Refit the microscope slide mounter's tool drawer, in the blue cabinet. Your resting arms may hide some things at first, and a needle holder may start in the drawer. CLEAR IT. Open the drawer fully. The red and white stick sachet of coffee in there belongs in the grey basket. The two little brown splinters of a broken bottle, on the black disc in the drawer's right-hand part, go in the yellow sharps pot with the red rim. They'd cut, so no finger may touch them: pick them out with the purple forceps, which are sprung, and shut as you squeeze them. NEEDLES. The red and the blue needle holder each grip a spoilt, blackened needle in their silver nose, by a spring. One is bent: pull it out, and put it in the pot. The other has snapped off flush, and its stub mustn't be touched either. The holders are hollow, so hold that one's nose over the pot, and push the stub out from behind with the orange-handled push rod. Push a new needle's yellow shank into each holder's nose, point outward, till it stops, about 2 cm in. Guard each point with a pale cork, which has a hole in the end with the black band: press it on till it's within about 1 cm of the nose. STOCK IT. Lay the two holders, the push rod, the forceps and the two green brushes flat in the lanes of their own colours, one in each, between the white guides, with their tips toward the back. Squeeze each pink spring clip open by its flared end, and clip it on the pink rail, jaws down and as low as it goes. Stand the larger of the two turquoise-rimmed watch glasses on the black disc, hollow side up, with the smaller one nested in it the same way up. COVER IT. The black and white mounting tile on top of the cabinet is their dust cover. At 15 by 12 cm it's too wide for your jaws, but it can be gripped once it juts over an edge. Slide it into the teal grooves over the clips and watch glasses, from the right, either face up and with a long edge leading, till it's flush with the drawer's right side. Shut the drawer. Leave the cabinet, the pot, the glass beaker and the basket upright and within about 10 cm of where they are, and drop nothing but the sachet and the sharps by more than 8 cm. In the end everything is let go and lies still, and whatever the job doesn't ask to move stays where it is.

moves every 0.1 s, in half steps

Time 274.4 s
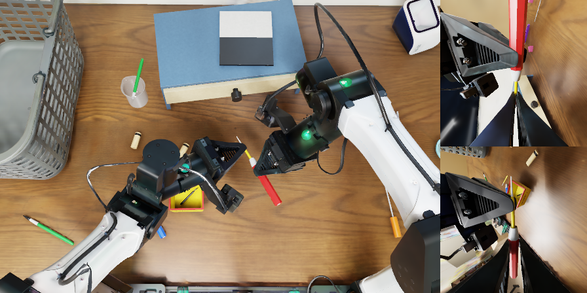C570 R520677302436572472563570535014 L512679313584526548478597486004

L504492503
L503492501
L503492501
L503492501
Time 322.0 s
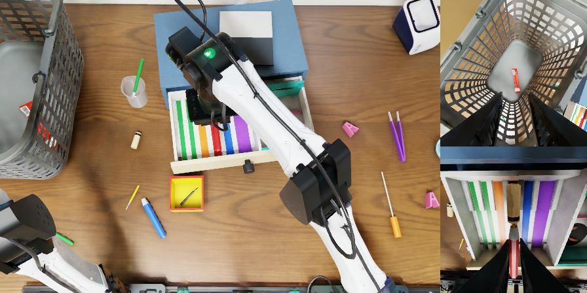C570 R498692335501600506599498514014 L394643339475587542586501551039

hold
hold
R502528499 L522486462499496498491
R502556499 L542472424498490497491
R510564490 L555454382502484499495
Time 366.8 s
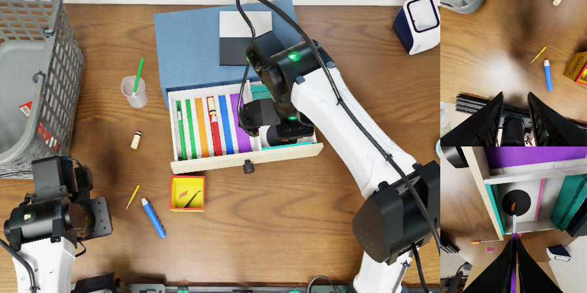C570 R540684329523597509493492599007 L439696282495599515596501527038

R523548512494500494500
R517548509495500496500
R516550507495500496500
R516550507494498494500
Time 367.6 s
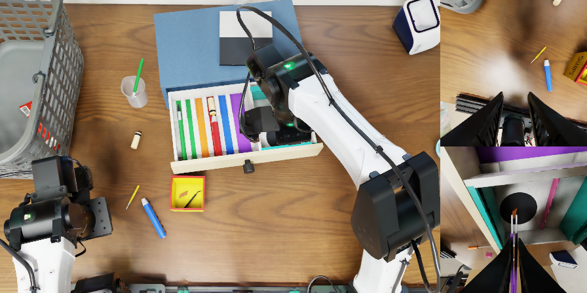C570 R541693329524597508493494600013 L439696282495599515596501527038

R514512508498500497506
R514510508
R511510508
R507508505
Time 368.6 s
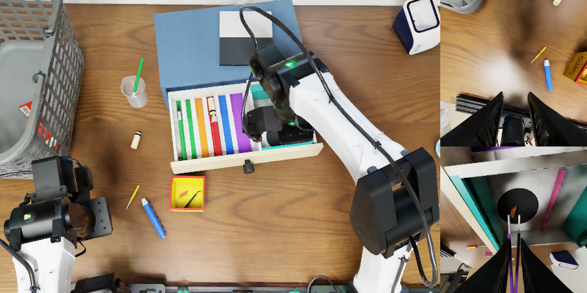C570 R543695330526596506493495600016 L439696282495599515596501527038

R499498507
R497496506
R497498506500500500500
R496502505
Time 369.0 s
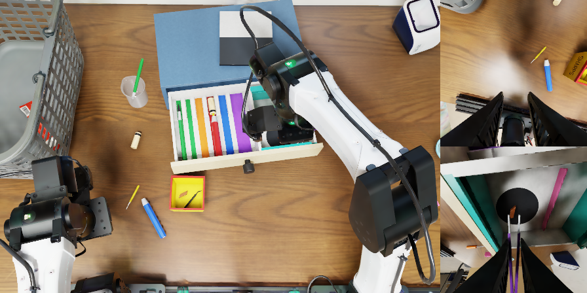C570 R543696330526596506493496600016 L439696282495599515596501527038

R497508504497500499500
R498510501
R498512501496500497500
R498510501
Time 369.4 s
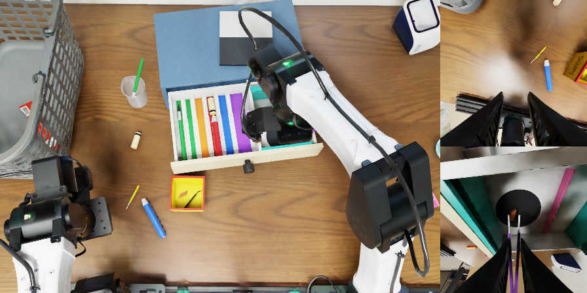C570 R543698330527596504493498600016 L439696282495599515596501527038

R498512501496500497500
R498510501
R497506502
hold
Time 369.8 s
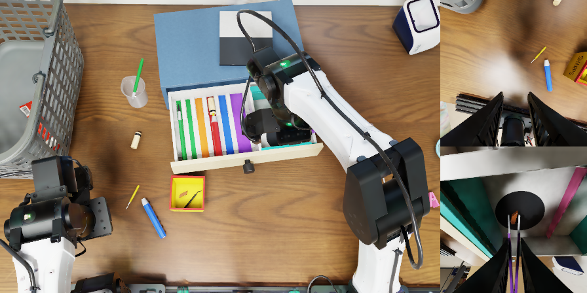C570 R543700330528596502493500600016 L439696282495599515596501527038

hold
hold
R497498502
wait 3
R497498502500500500493
R497500499498500501493
hold
hold
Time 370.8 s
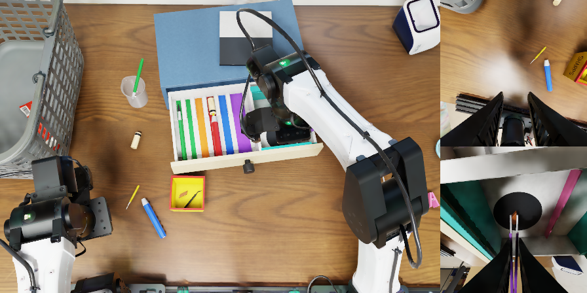C570 R543700331528596503493499600012 L439696282495599515596501527038

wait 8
R500494500
R500488500
R500466500
R501448497
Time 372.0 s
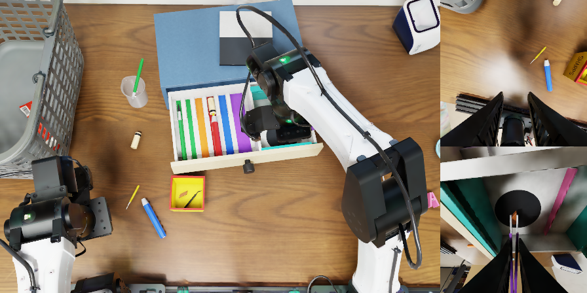C570 R543697331529596502493500600012 L439696282495599515596501527038

R495422496503498501500
R490404490
R465408462507490505500
R441420437510482510500
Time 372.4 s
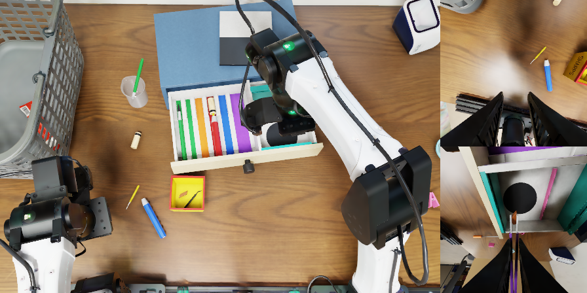C570 R541685328529596502490501599012 L439696282495599515596501527038

R429430402509476511500
R434432383508476514500
R429452386505478513500
R421470393502476512500
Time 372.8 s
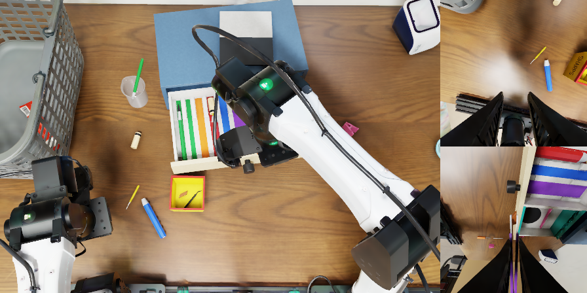C570 R527676312522597511473496596012 L439696282495599515596501527038

R405502425499478510500
R396522450495480507500
R392544478494486506500
R386560493495488503500
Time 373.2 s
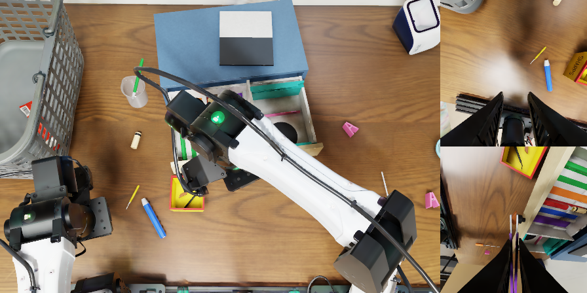C570 R510680305519598511460497592012 L439696282495599515596501527038

R388568492495488503500
R388566489496488505500
R404562485496490505500
R421562482496492505500
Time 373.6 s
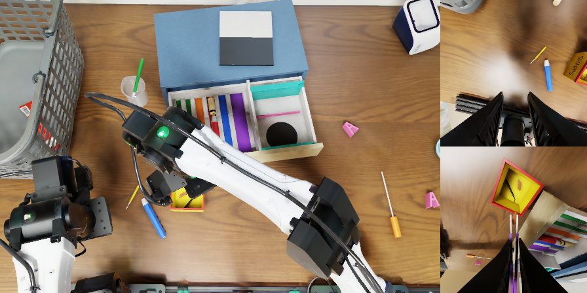C570 R492693304518598510453500588012 L439696282495599515596501527038

R450560484497494504500
R468558488
R489536488
R503524485
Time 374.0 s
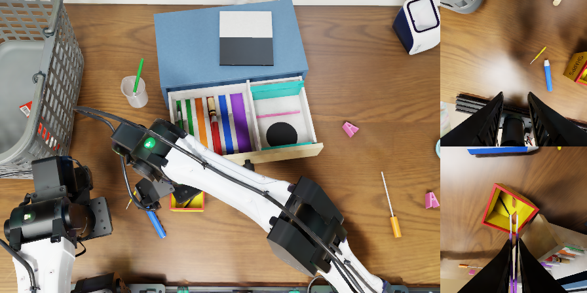C570 R487700304515598511450498587012 L439696282495599515596501527038

R506514485
R504512486
R504512486
R504510486
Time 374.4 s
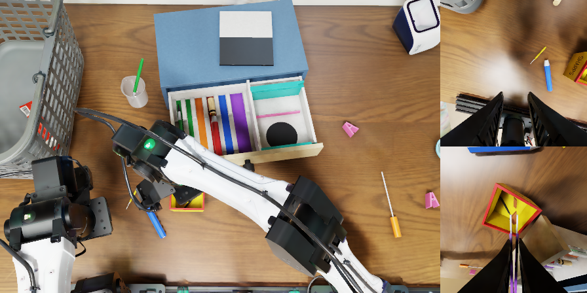C570 R487701304516598510451499587012 L439696282495599515596501527038

R503506489
R501502493
hold
hold
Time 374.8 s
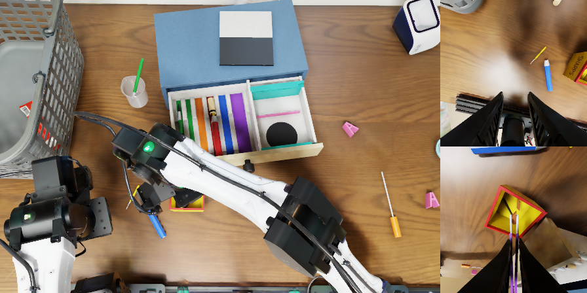C570 R487702303516598509451500587012 L439696282495599515596501527038

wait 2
R498496501
R498496501
R498496501
R498496501
R498496501
hold
R500506500
R501518502
R504526500
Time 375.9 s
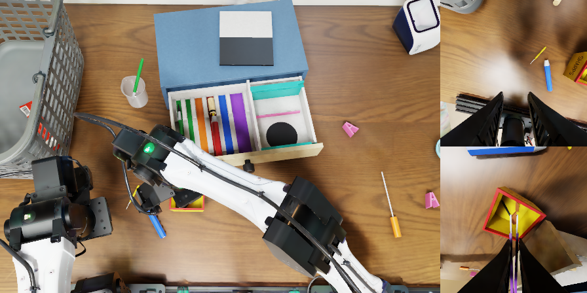C570 R487704303515598510451499587012 L439696282495599515596501527038

R508530498
R508530498
R508530498
R506520499
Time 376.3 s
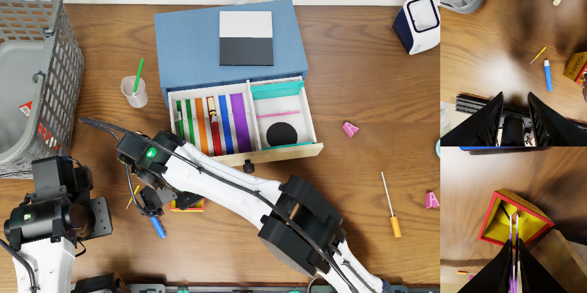C570 R487709303515598510451499587012 L439696282495599515596501527038

R506510499
R504504500
R504506500
R504504500
R504504500
R504504500499500498505
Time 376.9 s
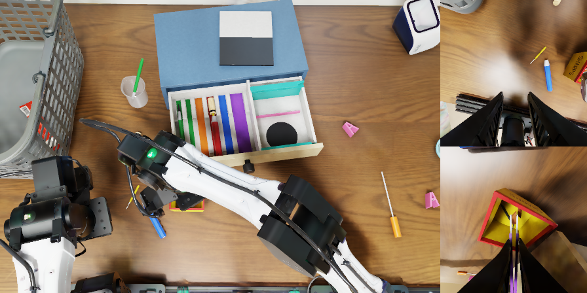C570 R487709302516598510451499587012 L439696282495599515596501527038

R503502501500500500505
hold
hold
hold
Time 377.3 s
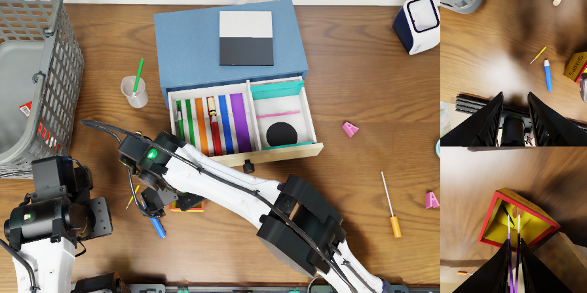C570 R488710302516598509451500587016 L439696282495599515596501527038

hold
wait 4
R500478500500500500490 L498464501511498503500
R500458500500500500490 L496426500519496505500
R497430502 L495376491534496511500
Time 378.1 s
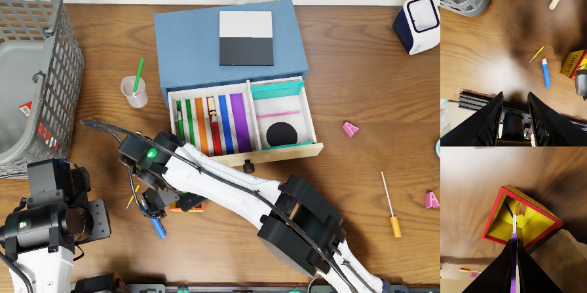C570 R489708302518598508451502587008 L440690281494598519596501527038

R488410507503500505500 L494348485544494512500
R490388510511506512500 L503344464545492511500
R494376510516512516500 L513350449544492510500
R515350510527530524500 L544394473527486487500
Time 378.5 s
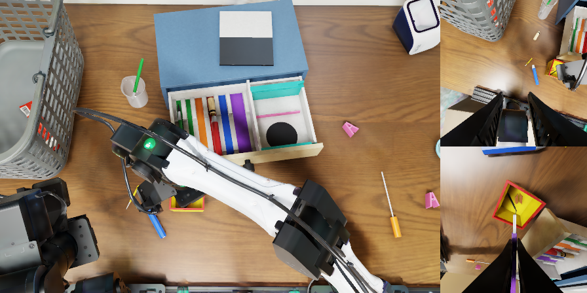C570 R489694301516598509454499589007 L442664273489590543596498529038

R528328514536544532500 L569430505513482465500
R544344537545568535500 L588486538488470454500
R554372564549588534500 L595520555472460454500
R564426593546606529500 L572568572464456472500
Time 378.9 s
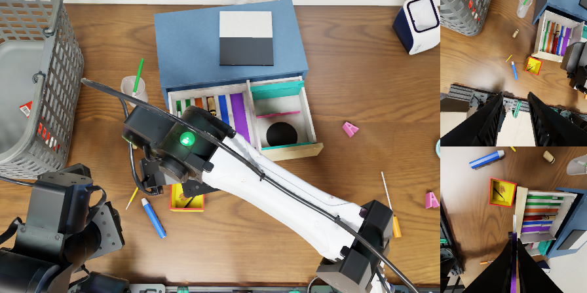C570 R495671305503597525485475596007 L457661280506592538593481532038

R567462607542616527500 L548602581464460488500
R570486608541618528500 L524640562462470501500
R575492605541618528500 L515654547460482506500
R576500602544616530500 L505658520462488510500
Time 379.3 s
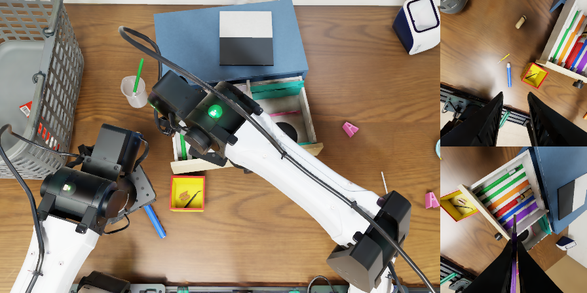C570 R503671321508591540542460582007 L462683293502598519587489548038

R574506603548616533500 L498654505465490511500
R566538601547614535500 L493630488471492509500
R559566602547610535500 L489604481474494507500
R547584579539590529500 L492560482485496506500
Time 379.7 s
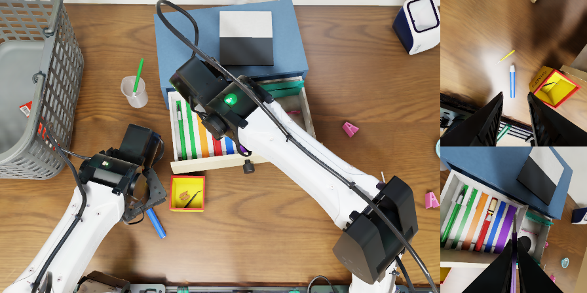C570 R509679338515583554584461537007 L462703294498600505586499551038

R536598560530572520500 L492530486490496503500
R528576533516546507500 L495514491495496503500
R523546517508530498500 L496512493
R521514513507518496500 L496512493
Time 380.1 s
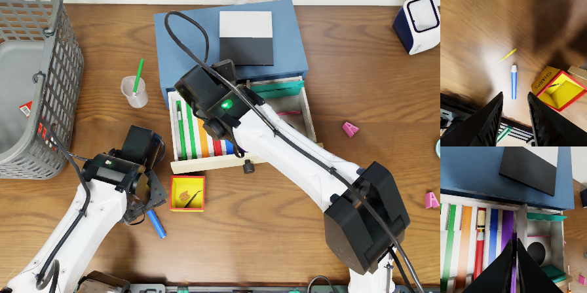C570 R511689341520580556593466515007 L462705293497600504586501551038

R517504514507512496500 L496510493
R516506512506510494500 L496510493
R516506512505508493500 L497506495
R513508511503506494500 L496504497
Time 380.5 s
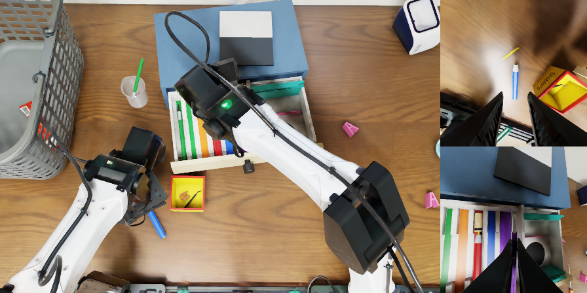C570 R512689342523579557593465511007 L461706292497600502585502552038

R509506509502504495500
R503502505
R499498503
R498496501
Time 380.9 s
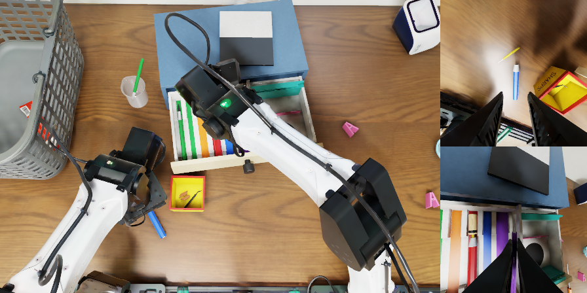C570 R513691343526578557592463510007 L461706292496600502585502552038

R497496502
R497496502
R497496502
R497496502
R497496502
hold
